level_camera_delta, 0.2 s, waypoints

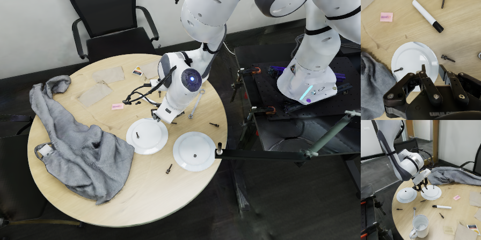R -77 833 530, -32 93 19, 93 27 25, 37. Camera 925, 0 85 53, 100 0 0

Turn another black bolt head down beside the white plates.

R507501507514475502499
